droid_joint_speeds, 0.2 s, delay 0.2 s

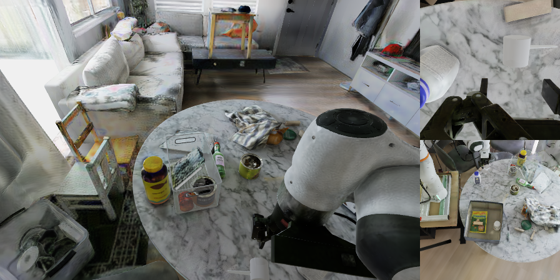R joints 16 0 10 -143 -1 145 72, 421 210 128, 0 1 -100, 72 70 1, 66. Camera 369 472 601, 59 -50 -63, -62 -78 5

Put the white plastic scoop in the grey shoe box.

[0.03, 0.09, 0.00, 0.04, -0.03, 0.05, 0.07, 0.25]
